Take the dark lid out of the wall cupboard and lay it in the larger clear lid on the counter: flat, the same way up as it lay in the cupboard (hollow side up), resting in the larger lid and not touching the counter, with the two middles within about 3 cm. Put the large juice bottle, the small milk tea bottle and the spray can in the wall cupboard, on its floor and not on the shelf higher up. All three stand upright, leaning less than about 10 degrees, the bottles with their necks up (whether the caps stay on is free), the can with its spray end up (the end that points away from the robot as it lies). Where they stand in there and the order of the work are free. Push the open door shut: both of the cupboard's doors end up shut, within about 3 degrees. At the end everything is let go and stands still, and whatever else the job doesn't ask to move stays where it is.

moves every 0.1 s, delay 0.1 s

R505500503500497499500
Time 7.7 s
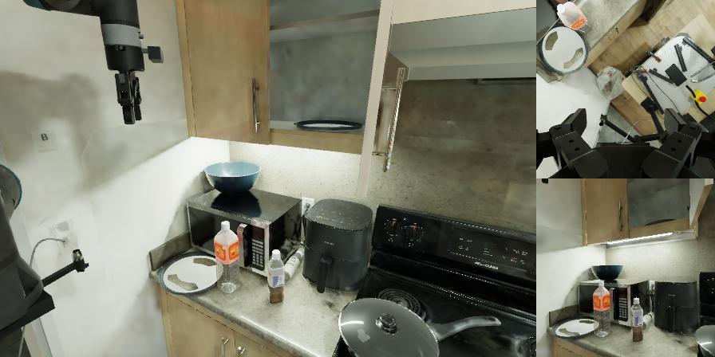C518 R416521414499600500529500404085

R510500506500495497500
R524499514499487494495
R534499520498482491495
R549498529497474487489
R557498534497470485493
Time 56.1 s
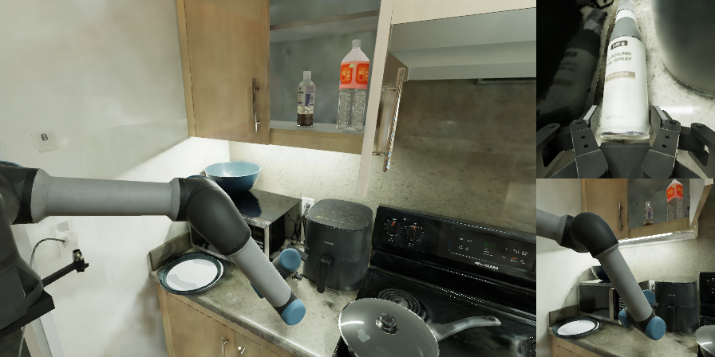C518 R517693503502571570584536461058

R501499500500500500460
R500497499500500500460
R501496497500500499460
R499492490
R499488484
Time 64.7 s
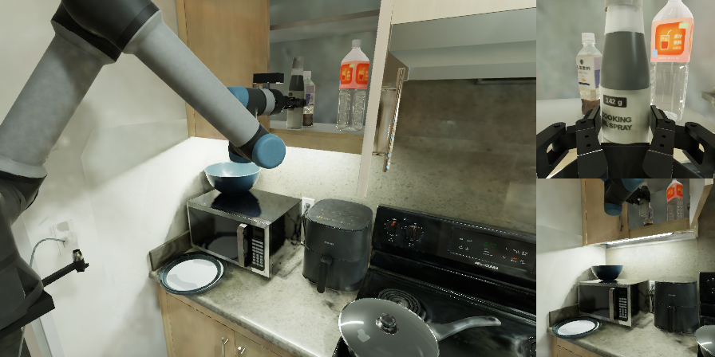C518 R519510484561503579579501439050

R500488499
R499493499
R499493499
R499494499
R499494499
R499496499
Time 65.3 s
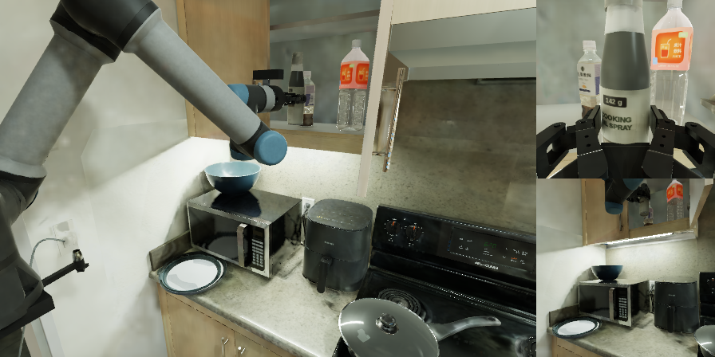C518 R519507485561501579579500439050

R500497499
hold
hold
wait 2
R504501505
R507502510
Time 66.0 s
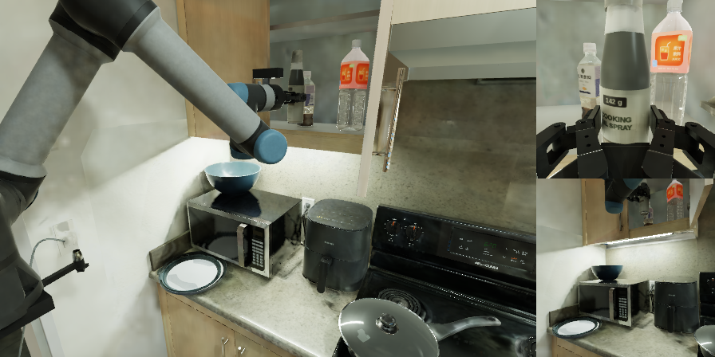C518 R519506485561500579579500439050

R518504524
R525507534
R534510547
R537512551
R536513550
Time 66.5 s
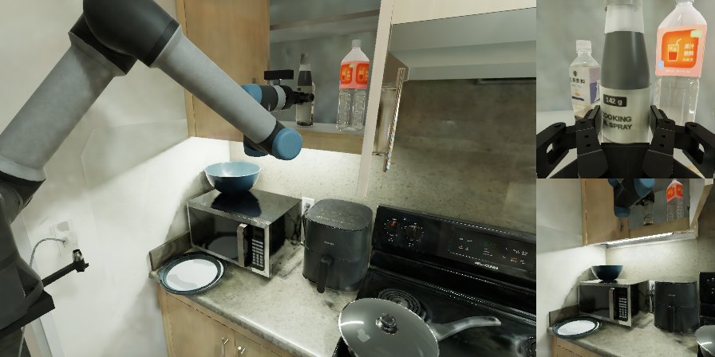C518 R529507498561500579579500439050

R533514545
R525516534
R519518527
R510518515
R506516510
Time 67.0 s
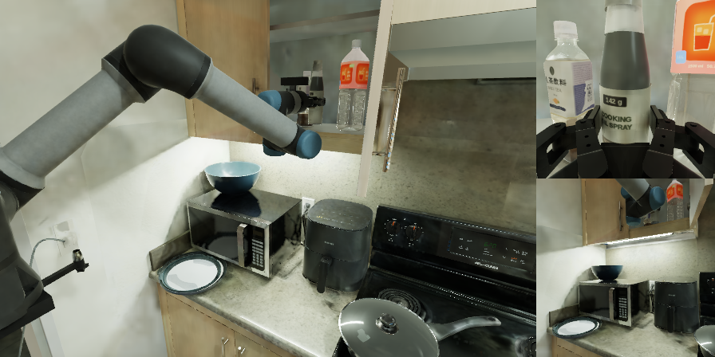C518 R541510513561500579579500439050

R502512504
R501510503
R500507502500500501520
R500507502500500501520
R500506502500500501520
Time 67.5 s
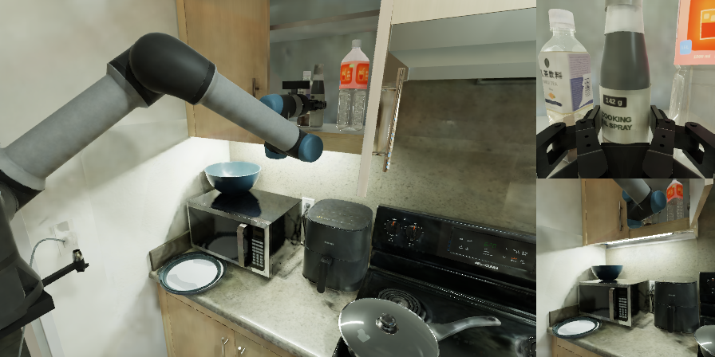C518 R542513515561500579579500439053

R500506502500500501515
R500505501
R500503500
hold
hold
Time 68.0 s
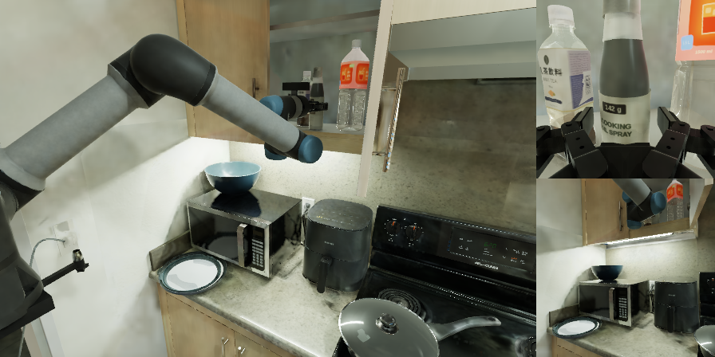C518 R542514516561500579579500439070

hold
R496501496
R493500491
R483498479
R477495469
R470490454499500500500
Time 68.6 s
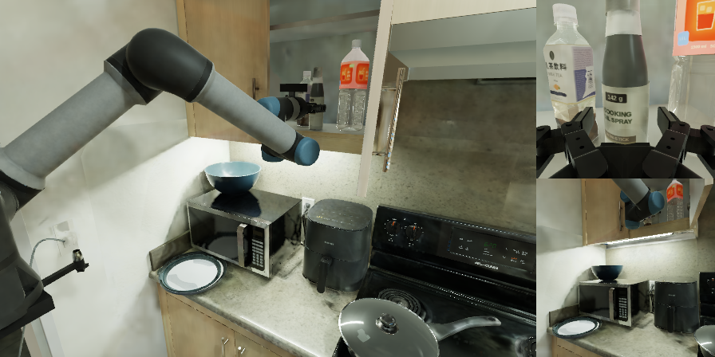C518 R540515513561501579579501439070

R469486446
R474481437498500501492
R480479434497500501492
R490475430496500502485
R494474429495500503492
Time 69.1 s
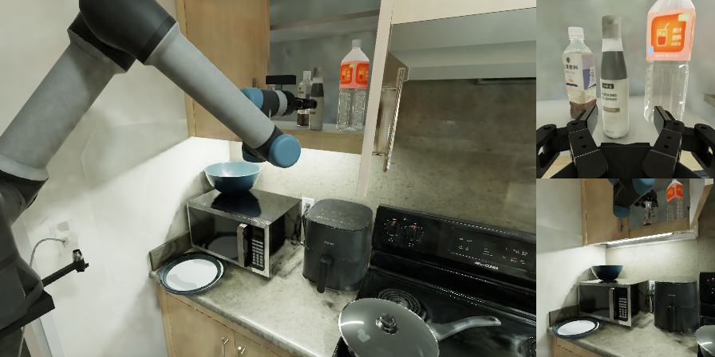C518 R528512489561504579579501439063

R499472428495500504486
R499472428494500504493
R499473428495500504486
R499474428495500504492
R499474427495500504485
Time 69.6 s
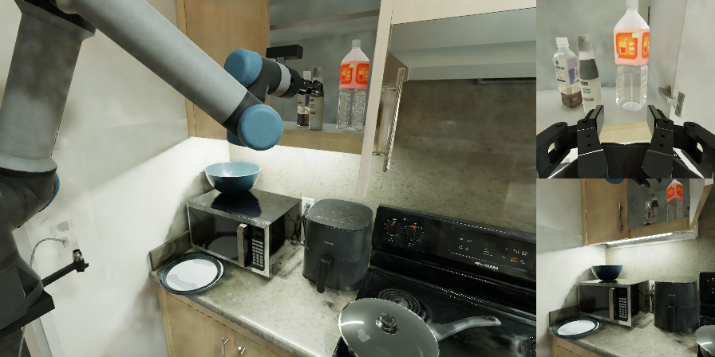C518 R527502457561515578579501439048

R499473427494500503492
R498474428494500503485
R498474428494500503492
R498474428494500504485
R498474428494500504492
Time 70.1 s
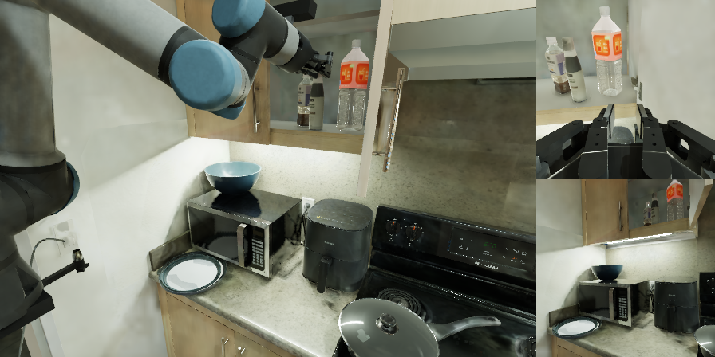C518 R528490422559526576579501439025

R498474429494500504485
R498474429495500503492
R502474432495500503486
R505476434495500502494
R516480444495500502490
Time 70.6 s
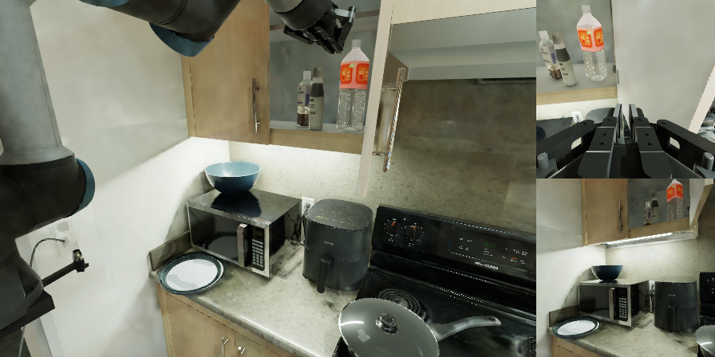C518 R529481390556537574579502439007

R524483451496500501500
R536489466
R542493474499499500500
R544497492500496500500
R541497502500493499500
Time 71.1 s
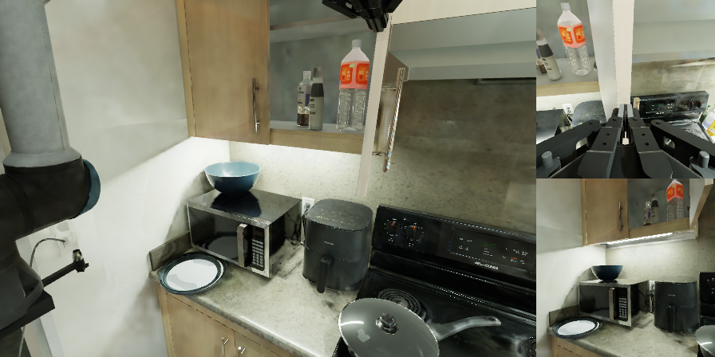C518 R543476373555541573580501439001

R531498514500492499499
R523498517500492499499
R513498516500493500499
R509498512500494500499
R503498506
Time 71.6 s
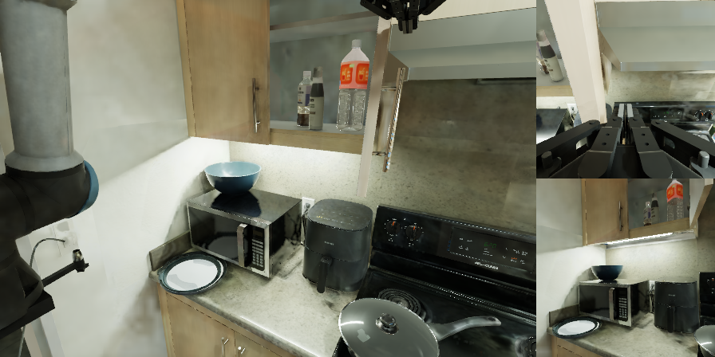C518 R555476378547541578586500449001

R501498504
R499498501
R500498501
hold
R499498500
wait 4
R498499501
R497499502
R494500504
R492500506
